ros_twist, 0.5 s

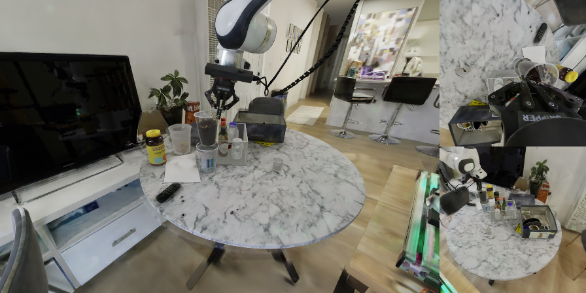R 644 234 256, 12 11 -99, 72 68 16, 4. Camera 158 645 442, 68 -58 -45, -65 -76 0

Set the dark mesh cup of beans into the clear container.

twist: {linear: {x: 0.002, y: 0.005, z: -0.140}, angular: {x: 0.00, y: 0.00, z: 0.00}}
gripper: {position: 0.000}
